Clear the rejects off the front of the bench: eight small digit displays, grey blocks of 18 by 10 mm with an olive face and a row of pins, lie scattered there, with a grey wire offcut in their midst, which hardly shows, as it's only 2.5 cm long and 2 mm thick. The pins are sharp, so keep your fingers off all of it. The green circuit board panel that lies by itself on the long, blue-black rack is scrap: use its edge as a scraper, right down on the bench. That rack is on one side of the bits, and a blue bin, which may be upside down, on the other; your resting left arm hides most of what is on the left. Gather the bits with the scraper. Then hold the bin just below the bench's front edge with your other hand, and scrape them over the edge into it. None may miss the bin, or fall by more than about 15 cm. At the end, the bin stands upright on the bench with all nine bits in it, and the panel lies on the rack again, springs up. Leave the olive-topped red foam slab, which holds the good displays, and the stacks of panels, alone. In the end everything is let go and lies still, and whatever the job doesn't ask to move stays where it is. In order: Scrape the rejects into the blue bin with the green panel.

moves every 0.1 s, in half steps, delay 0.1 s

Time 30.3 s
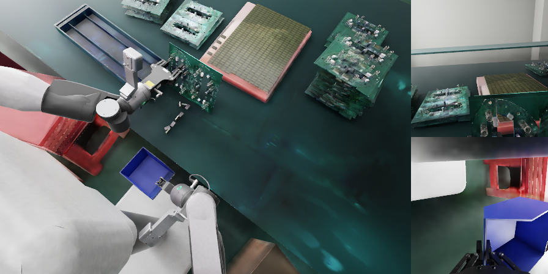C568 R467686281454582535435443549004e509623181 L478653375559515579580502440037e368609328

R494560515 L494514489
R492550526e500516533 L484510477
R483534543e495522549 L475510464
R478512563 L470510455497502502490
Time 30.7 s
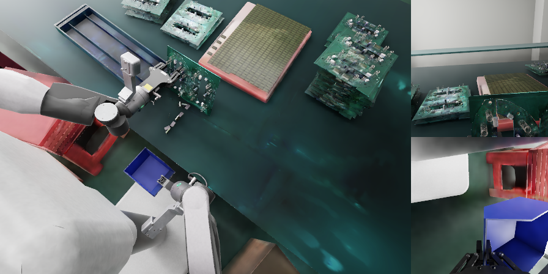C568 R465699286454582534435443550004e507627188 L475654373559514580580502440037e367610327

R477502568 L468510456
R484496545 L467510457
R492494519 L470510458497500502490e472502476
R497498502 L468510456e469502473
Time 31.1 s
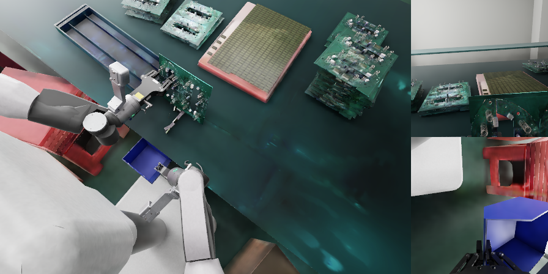C568 R462700296454582535435443550004e504631197 L470654365559514579580502440037e362609325

R497498502 L467510457
R497498502 L467510460
R495496504 L468510459495500504490
R497496502 L479510470
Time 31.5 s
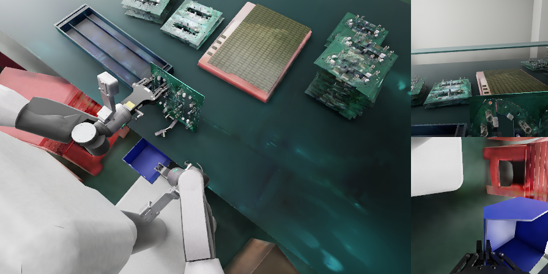C568 R462700296454582534435443550004e504631197 L465654358559515579580502440037e358609321

L482508473e480504475
L479508473e477506470
L479510473
L488508484
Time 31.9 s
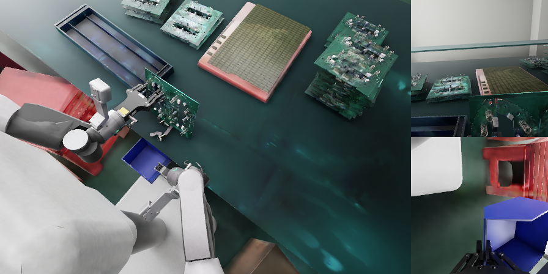C568 R461700296454582535435443550004e504631197 L461654353559516579580502440037e354608318

L487508487
L486508485
L487508483e484502477
L488508484e484504472
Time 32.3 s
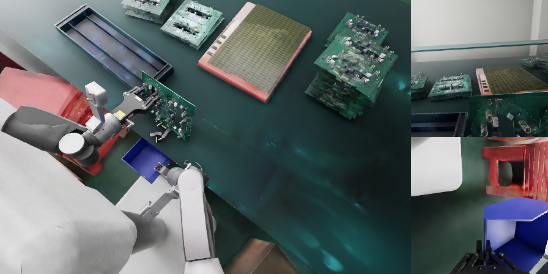C568 R461700296454582535435443549004e504631197 L459654351559516579580502440037e353608317

L488508484
L488508484
L491508489
L494508492
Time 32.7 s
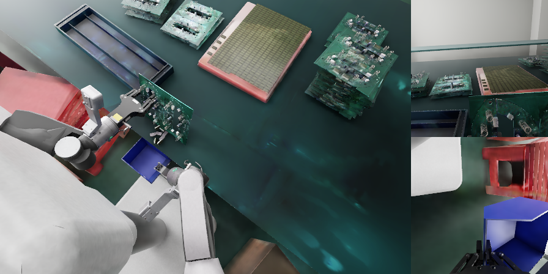C568 R461700296454582535435442549004e504631197 L457654348559516579580502440037e350609313

L496508495e493502488
L496508495e493502488
L498508497
L498508497
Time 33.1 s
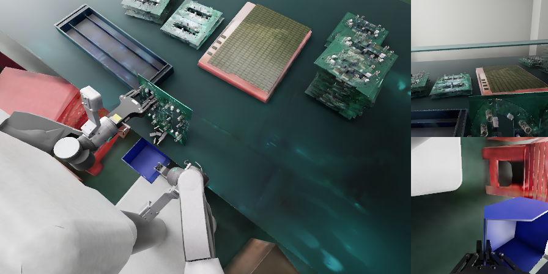C568 R461700296454582535435442549004e504631197 L457654348559516579580502440037e350609312

L498508497
L499508496
L499508496
R495500504 L491508485
R491500507 L482508476497500502490
R492500506 L478508469
R497502502 L475508468
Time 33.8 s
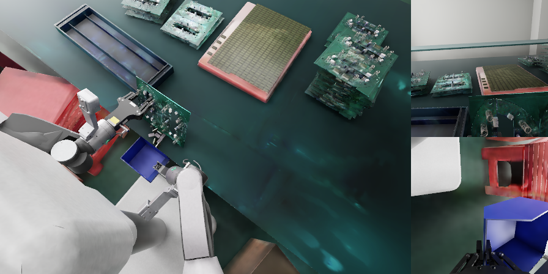C568 R460700297454582535435442549004e504631197 L455655345559517579580502440037e349608311

L477508467497502502490e477496467
L478508469e473496462
L474508470
L475508471495498504490
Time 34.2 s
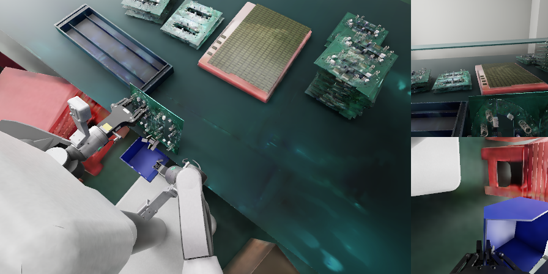C568 R460700297454582535435442549004e503632198 L451655340559517579580502439037e345607306

L477508470
L478506469e480492468
L479504473e477492464
L481500479
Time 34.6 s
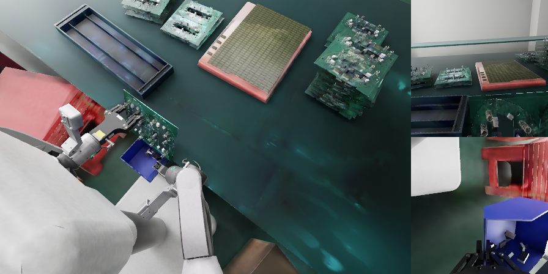C568 R460700297454582535435442549004e503632198 L446656334559520579580502440037e342606303

L494484492
L500478500
L507474512e488492484
L509476518e488492481
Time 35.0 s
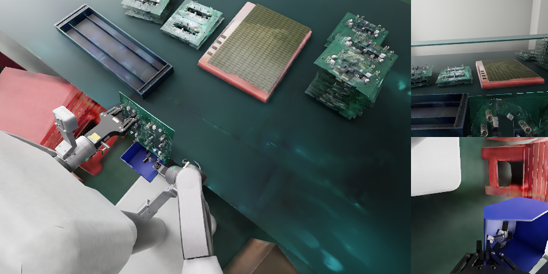C568 R460700297454582535435442549004e503632198 L445653332559521578580502440037e340604301

L506480521
L505484516
L505484514
L507484512
